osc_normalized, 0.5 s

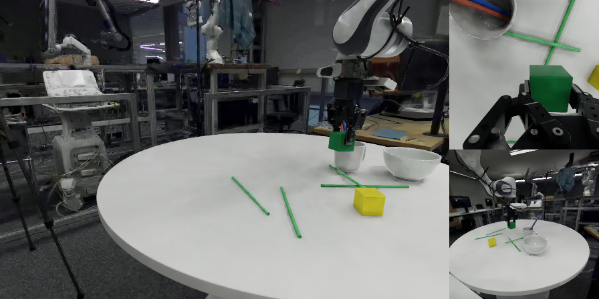R 571 -82 138, 1 4 -100, -96 29 0, 51. Camera 95 624 319, 81 -52 -26, -54 -84 0

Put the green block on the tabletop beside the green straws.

[0.163, 0.306, -0.154, -0.002, 0.005, 0.259, 0.76]
